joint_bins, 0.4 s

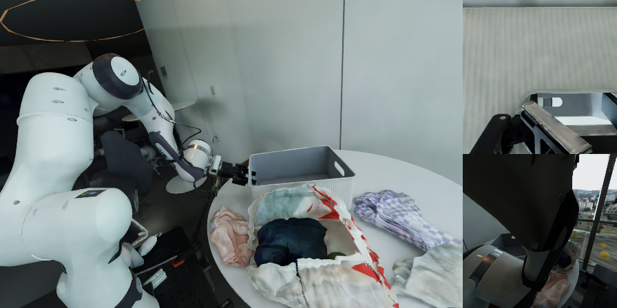R joints 65 36 -24 -120 -80 129 148, 560 250 106, 74 -52 -43, 58 82 -1, 70. Camera 190 -397 564, 37 84 -39, 86 -47 -20

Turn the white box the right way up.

128 134 128 130 126 126 133 254
